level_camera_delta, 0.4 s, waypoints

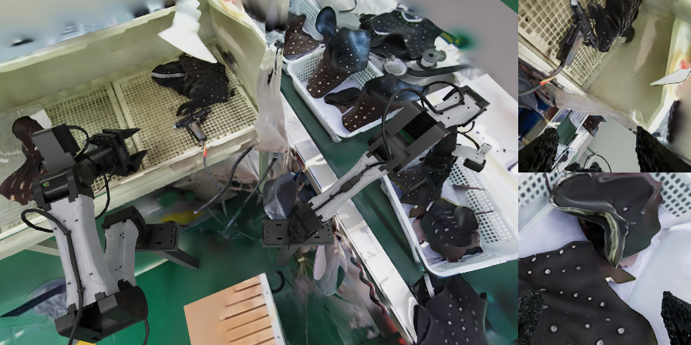R 535 731 322, 24 77 -58, -66 -30 -68, 93. L -308 597 362, 41 52 75, -10 -79 60, 60. Camera 880, 0 91 42, 100 0 0

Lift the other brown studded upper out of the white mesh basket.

R497500494496501501501 L500500500500500500501
